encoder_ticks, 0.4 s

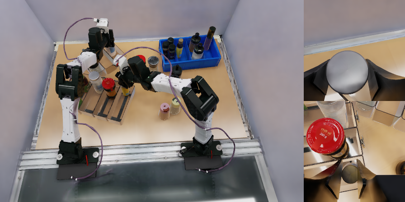R joints 44 106 72 4 -14 -9, 350 82 139, 43 76 -49, 87 -49 1, 26. L joints -12 137 107 14 -1 0, 667 168 127, 94 -19 -29, -20 -98 0, 58. Camera -200 -49 955, 46 -2 -89, -6 -100 0
2546,3256,2865,2097,1890,1946,26,1914,3610,3267,2210,2037,2051,58

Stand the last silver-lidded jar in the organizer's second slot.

2544,3266,2865,2062,1892,1942,47,1915,3579,3336,2141,2039,2048,41
